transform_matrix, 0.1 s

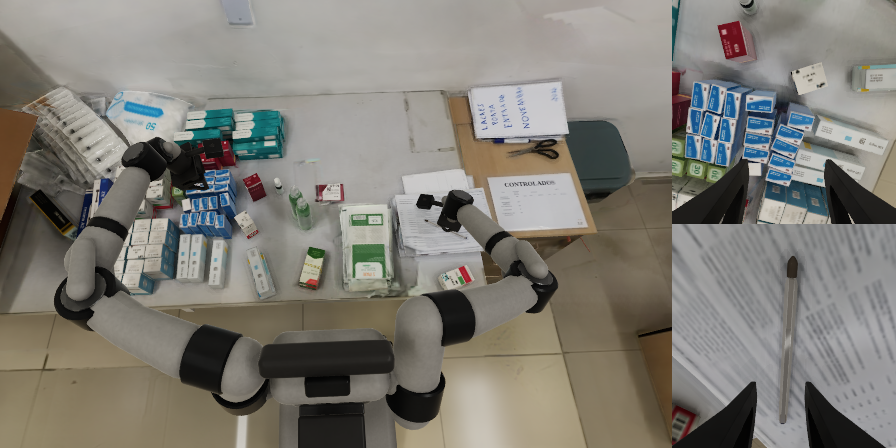R 432 -366 60, -3 -7 -100, 89 -45 0, 30. L 475 326 298, 8 -25 -97, -95 -30 0, 47. Camera -41 -17 1161, 40 0 -91, -2 -100 -1
right matrix: 0.454 0.891 -0.029 0.432 0.888 -0.455 -0.069 -0.366 -0.075 0.005 -0.997 0.060; gripper: 0.030
left matrix: 0.287 -0.955 0.078 0.475 -0.923 -0.297 -0.246 0.326 0.258 -0.002 -0.966 0.298; gripper: 0.047

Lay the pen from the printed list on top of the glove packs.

right matrix: 0.468 0.883 -0.032 0.433 0.880 -0.470 -0.067 -0.366 -0.074 0.004 -0.997 0.055; gripper: 0.029
left matrix: 0.287 -0.955 0.079 0.475 -0.922 -0.298 -0.246 0.326 0.258 -0.002 -0.966 0.298; gripper: 0.049
